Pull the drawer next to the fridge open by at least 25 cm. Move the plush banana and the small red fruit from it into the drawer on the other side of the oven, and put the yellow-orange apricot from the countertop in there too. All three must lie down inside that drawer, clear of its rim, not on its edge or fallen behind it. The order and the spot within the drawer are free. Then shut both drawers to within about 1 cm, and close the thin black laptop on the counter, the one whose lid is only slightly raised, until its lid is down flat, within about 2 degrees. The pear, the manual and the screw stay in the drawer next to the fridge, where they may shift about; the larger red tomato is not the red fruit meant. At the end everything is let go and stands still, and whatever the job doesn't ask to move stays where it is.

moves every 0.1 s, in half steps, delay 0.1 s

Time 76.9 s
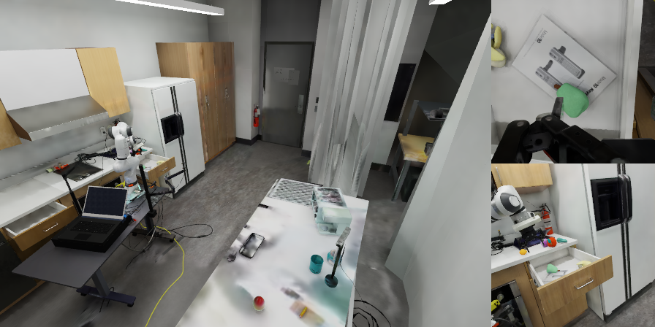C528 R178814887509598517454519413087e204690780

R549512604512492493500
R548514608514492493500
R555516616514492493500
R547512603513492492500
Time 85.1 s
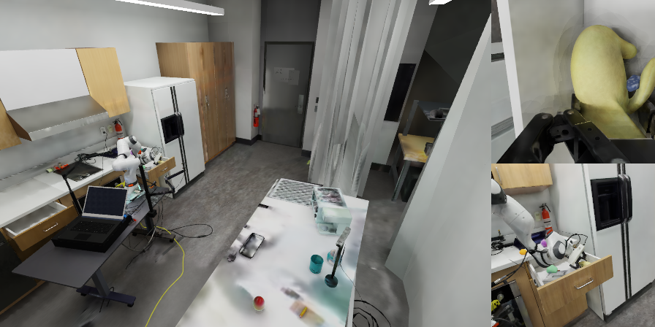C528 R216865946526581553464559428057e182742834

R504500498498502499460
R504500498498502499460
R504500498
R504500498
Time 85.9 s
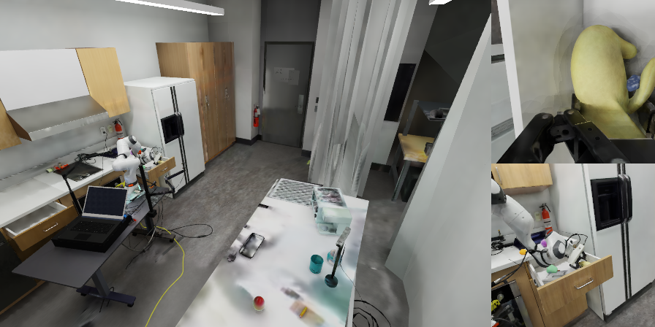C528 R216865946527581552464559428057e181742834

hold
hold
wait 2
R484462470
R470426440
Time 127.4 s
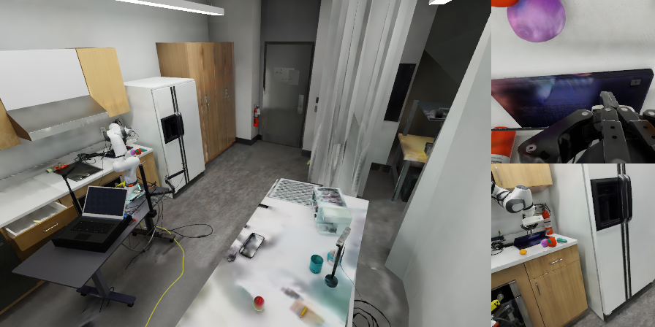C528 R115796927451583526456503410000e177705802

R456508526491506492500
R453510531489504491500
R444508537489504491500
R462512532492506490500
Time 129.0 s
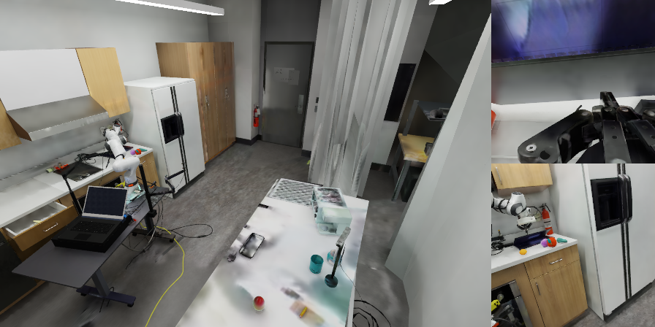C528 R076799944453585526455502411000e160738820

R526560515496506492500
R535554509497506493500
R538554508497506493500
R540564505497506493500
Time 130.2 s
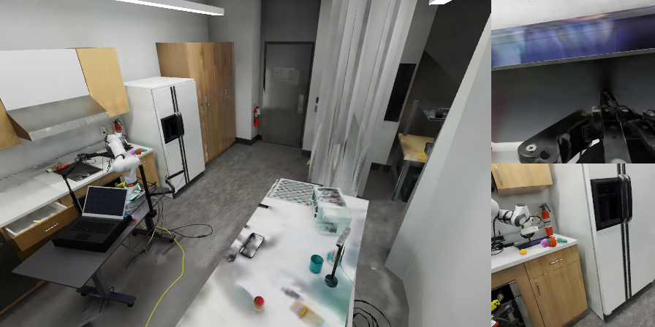C528 R077819945455586526453502412000e158746823

R530538498
R530538498
R530540498
R529534500
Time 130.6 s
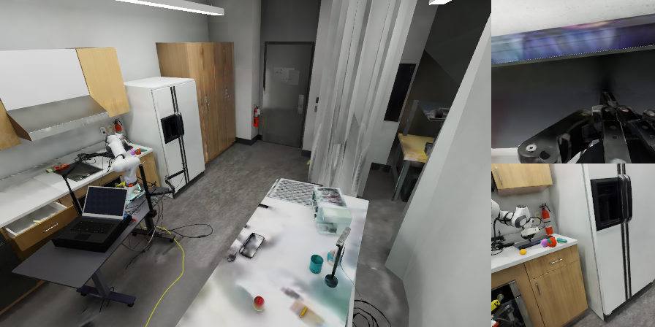C528 R077821945455586526453502412000e158747823

R529528500
R529522500
R529518500
R529518500
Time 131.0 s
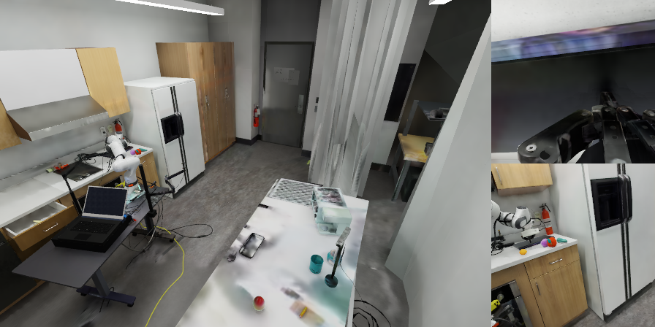C528 R077823945456586526453502412000e158748824

R529518500
R527516499
R526516498
R522516495
R522516495
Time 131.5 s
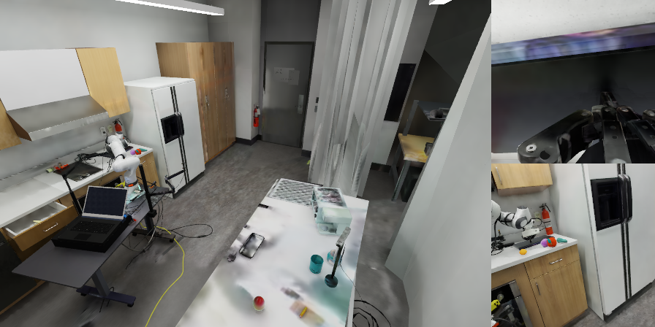C528 R078823946456586526453502412000e158748824

R522516495
R520516494
R519516493
R516516494
R513516494
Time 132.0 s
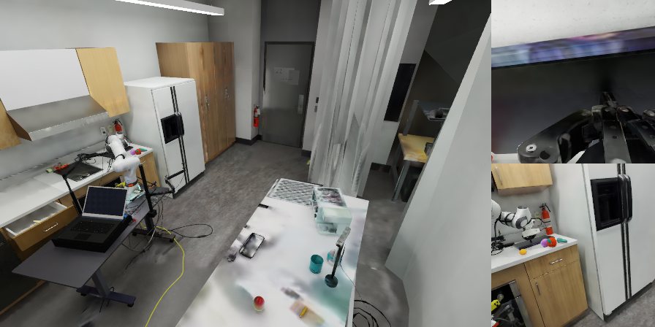C528 R079823946456586526453503412000e159747824

R512516493
R512516493
R511516495
R511516495
R509516494
R509516494
R509516494
R509516494
R509516494
R509516494
R520482487493500493540
R532450480491498489540
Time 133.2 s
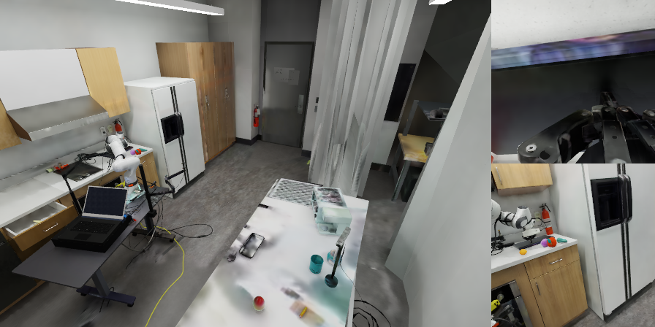C528 R080823946456586526453503412001e159746824

R550412464483498482540
R555374450479498481540
R553370434479500484540
R551384423481502485540
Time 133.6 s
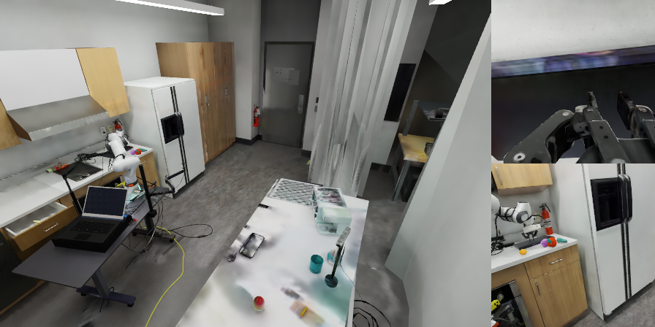C528 R088816942463591519456501410032e161740822

R550412413483504486540
R533440428486506488540
R533458424488506490533
R538468420488506490525
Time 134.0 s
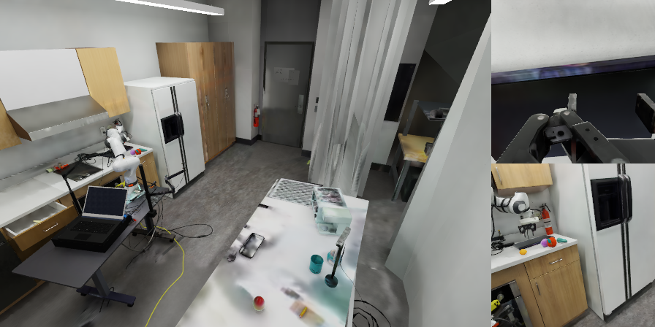C528 R095806934469594512458497409067e163728817

R547470411488506490516
R537466426489506491507
R539462423491504492500
R543462420489504491500
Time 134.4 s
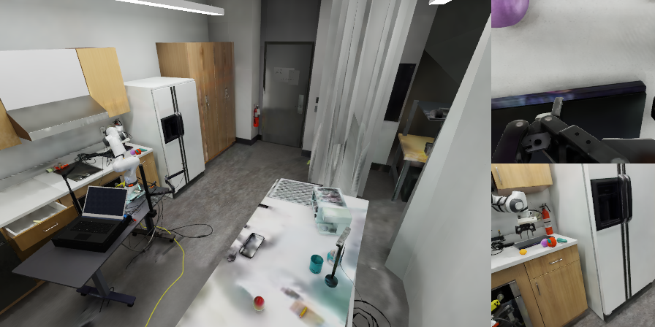C528 R102807924474596507458495409088e165720811

R548464412489504491500
R537462429491504492500
R538466427491506492500
R541468427491506492500
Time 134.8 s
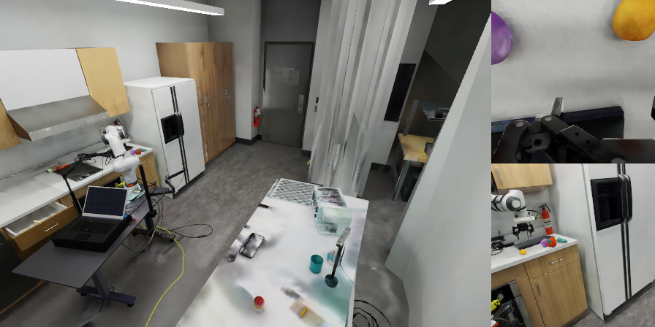C528 R109807914479598501459493409088e168713806

R543472428491506492500
R536470438493506493500
R527478451493506493500
R521484464494508494500
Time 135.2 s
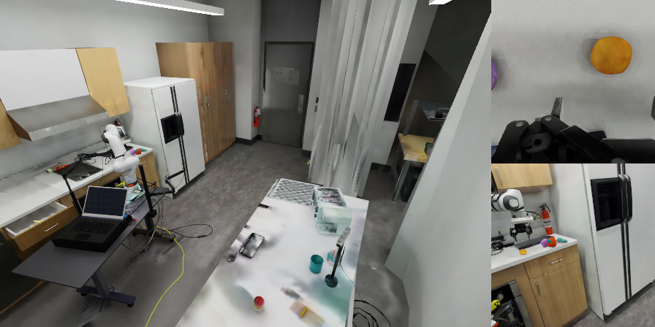C528 R116808904484599496460490409088e171708801

R517488475494508494500
R513488484496508495500
R507484490499508494500
R503480495501508496500
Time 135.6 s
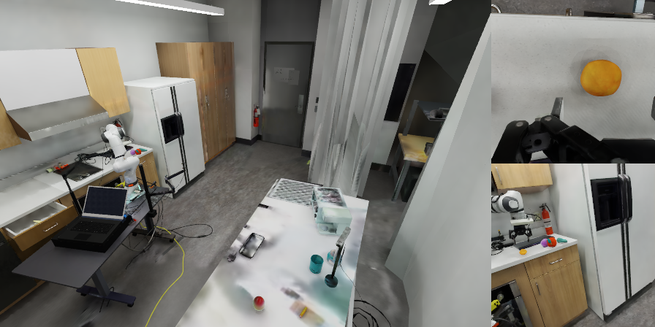C528 R120811899486599492460488409088e172706800

R502478497501508496500
R501476498499508497500
R501476498499508497500
R499472502501508498500
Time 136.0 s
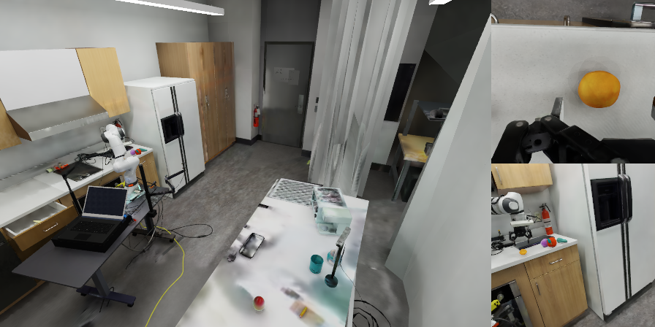C528 R121814897488599491460487409088e172706800

R495468504501508498500
R493466507503508499500
R492464509503508499500
R492464509503508499500
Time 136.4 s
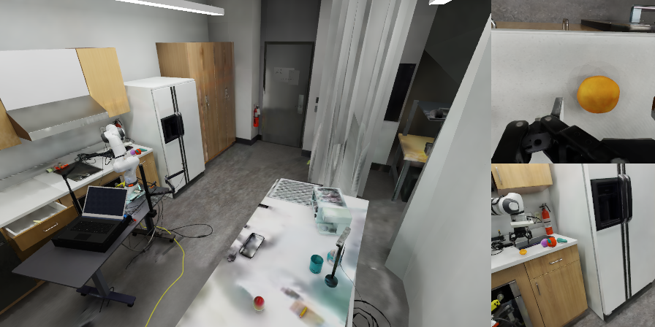C528 R122815896489599490460486409088e172706799

R492462509504508498500
R492466509503506499500
R491474506
R494488506
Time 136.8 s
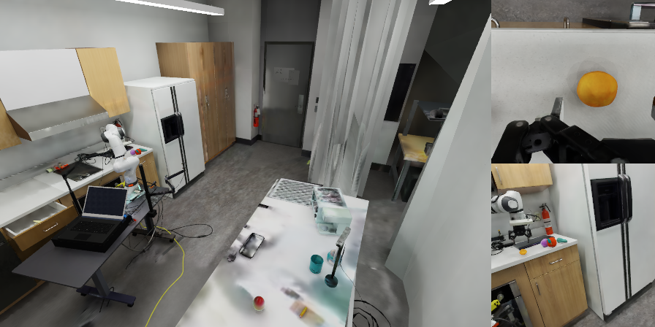C528 R122811897488599492458488410088e172705798

R498498506
R499506504
R499506504
R499506504
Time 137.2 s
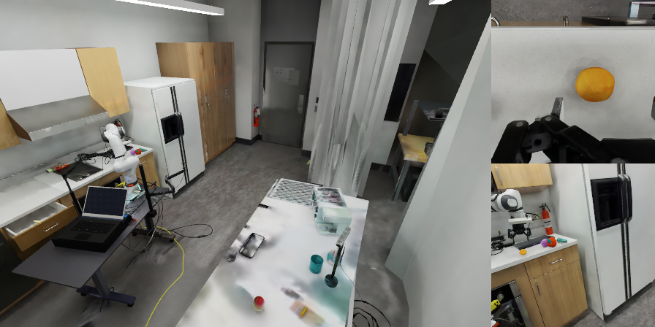C528 R121809897488599492457487411088e173705798

R498506506
R498506506
R498506506
R499504504
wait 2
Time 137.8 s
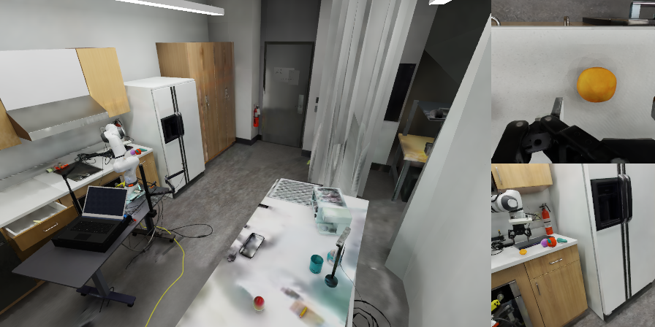C528 R121810897489599492457488410088e172705798

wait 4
R495530497
R492552494
R487566494
R484570495
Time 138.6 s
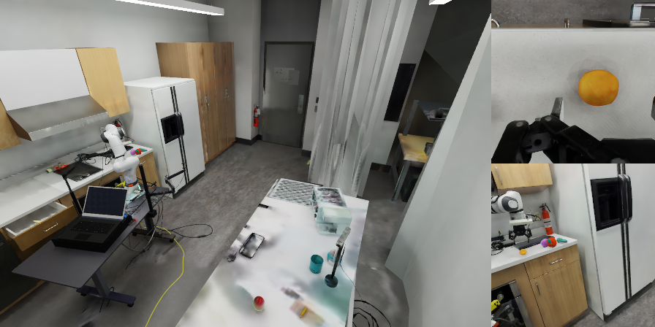C528 R121813897490599491457488411088e171706799

R483564496
R487554498
R489544498504500505500
R491534499503500507500
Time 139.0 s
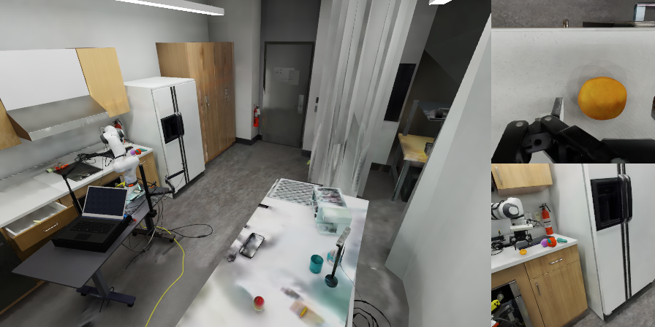C528 R120822897492599490457488411088e168709801

R492524497503500507500
R492520497504498508500
R492520497504498508500
R492524497504498508500
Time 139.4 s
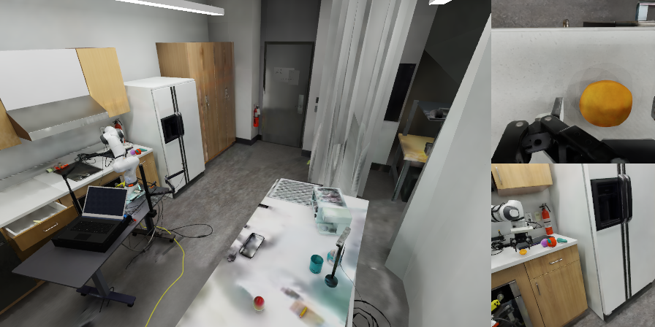C528 R119825897492599490456488411088e167711802

R492526497503498507500
R494524498503498507500
R494518498503498507500
R494512498504498508500
